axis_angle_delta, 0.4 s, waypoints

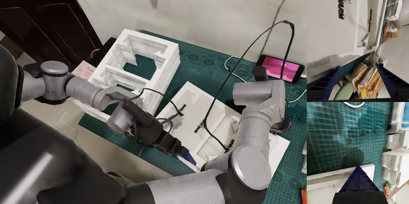R 449 -514 18, 14 -42 -90, -6 -91 41, 0. L 208 -269 53, -4 -75 -67, -3 -66 75, 103. Camera 105 -329 798, 31 33 -89, 47 -87 -16

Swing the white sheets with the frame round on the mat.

right position: -3.8 -2.2 -0.4; rotation: 0.71 -0.01 -0.70 8.7
left position: 1.4 0.5 0.1; rotation: 0.40 -0.04 0.92 3.7
